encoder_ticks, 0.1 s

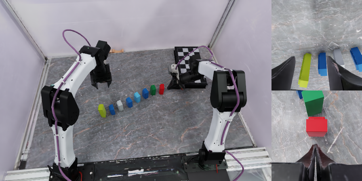R joints -4 119 82 -50 -58 -87, 396 -206 54, 8 84 -53, 100 -10 1, 0. L joints -22 123 116 -72 -8 -28, 400 151 120, 22 6 -97, 11 -99 -4, 49. Camera -100 9 843, 53 -3 -85, -9 -100 -2
2000,3402,2984,1475,1393,1058,0,1797,3449,3367,1225,1956,1735,49

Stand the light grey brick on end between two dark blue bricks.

2000,3402,2984,1475,1393,1058,0,1807,3449,3397,1233,1969,1772,50
